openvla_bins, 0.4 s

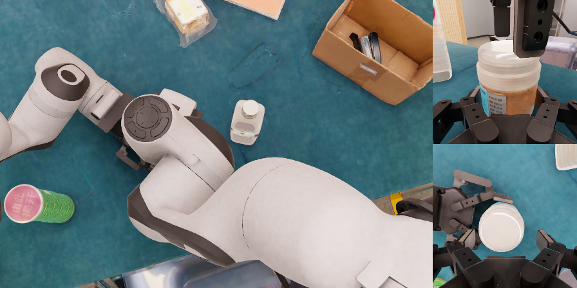R -99 23 989, -1 18 98, 91 41 -6, 85. L -106 29 1061, 76 63 13, -62 77 -14, 67. Camera 1077, 0 -17 -98

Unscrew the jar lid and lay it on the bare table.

128 128 129 128 128 128 254 128 128 128 128 128 128 82
